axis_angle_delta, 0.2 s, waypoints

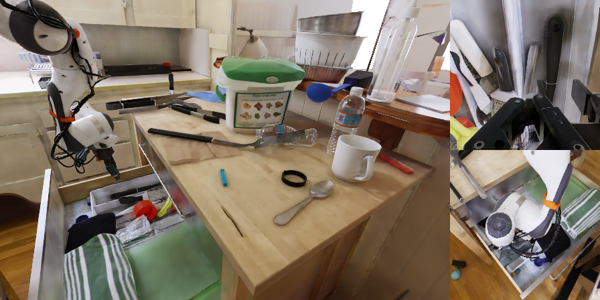R 497 281 -288, 21 -10 -97, 34 94 -3, 36. Camera 197 -634 310, 66 58 -47, 68 -73 4

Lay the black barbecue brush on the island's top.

position: 0.2 1.0 -2.4; rotation: 0.81 0.48 0.34 2.4; gripper: 3.6
